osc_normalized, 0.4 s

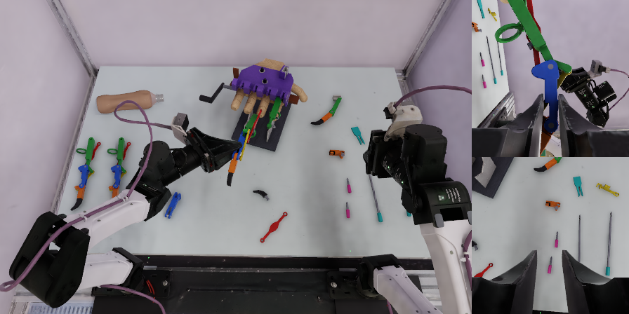R 242 -283 268, 83 7 -55, 9 -100 0, 27. L 271 39 253, 58 -81 3, -3 1 100, 15. Camera -174 18 958, 51 2 -86, 2 -100 -1

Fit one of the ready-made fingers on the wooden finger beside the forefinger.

[0.000, 0.000, 0.000, 0.000, 0.000, 0.000, 0.35, 0.010, -0.046, 0.137, 0.014, 0.031, -0.027, 1.00]
